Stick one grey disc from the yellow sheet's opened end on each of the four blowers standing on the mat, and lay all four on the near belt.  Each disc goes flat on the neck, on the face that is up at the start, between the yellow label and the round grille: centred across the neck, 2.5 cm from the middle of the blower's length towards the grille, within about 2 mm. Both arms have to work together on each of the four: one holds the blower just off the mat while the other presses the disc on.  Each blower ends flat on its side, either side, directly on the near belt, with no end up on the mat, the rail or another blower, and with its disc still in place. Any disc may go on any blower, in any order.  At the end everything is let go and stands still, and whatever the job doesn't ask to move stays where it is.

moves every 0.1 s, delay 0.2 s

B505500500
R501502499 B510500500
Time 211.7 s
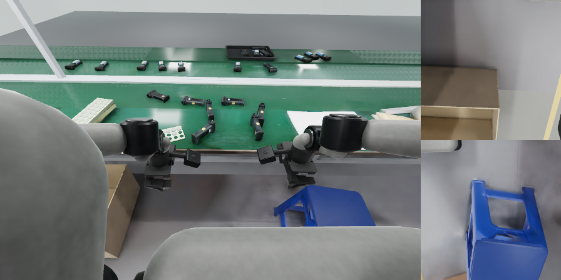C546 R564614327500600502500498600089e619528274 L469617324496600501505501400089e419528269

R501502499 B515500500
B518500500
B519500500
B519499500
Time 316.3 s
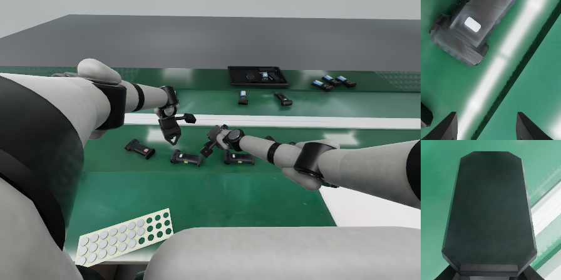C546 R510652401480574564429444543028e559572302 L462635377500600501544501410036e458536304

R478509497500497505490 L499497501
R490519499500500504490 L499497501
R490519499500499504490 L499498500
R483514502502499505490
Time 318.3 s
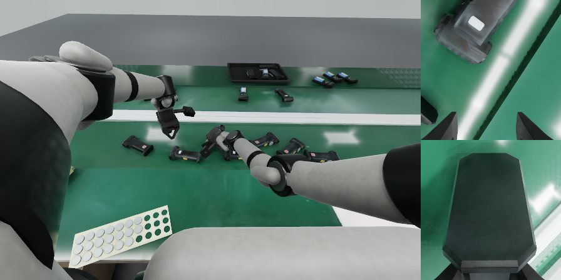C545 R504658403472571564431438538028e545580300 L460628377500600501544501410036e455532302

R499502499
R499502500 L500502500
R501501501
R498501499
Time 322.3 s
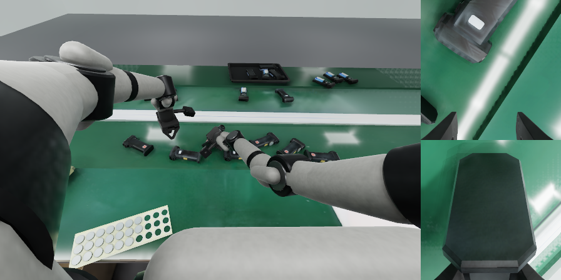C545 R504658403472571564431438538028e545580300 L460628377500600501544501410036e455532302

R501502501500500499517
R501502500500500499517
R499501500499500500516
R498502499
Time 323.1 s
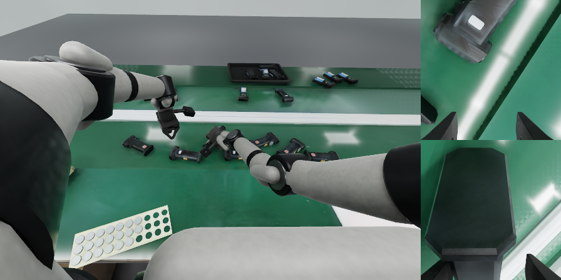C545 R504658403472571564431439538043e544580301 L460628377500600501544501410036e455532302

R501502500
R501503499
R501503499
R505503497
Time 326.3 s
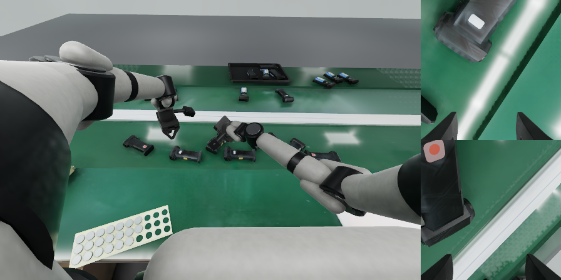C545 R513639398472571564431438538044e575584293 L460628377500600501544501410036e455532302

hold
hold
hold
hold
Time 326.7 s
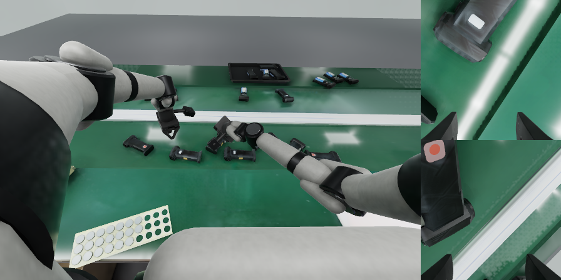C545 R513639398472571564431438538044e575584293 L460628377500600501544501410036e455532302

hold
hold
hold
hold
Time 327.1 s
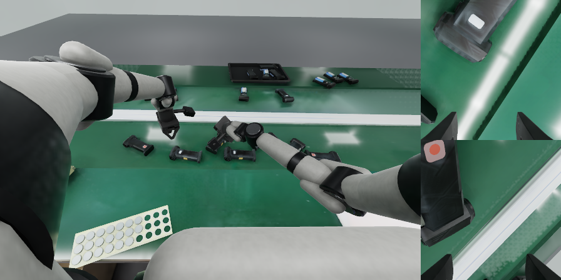C545 R513639398472571564431438538044e575584293 L460628377500600501544501410036e455532302

done
